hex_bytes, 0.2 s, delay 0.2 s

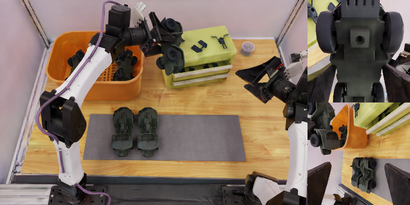R 282 667 481, -51 27 82, 53 85 5, 84. L 38 651 621, 83 35 43, 46 -87 -19, 73. Camera 969, -1 86 51, 100 1 0

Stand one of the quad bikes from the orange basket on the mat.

7FD7AA8058A38858E600C73D86A8ED71E79B76B9E9
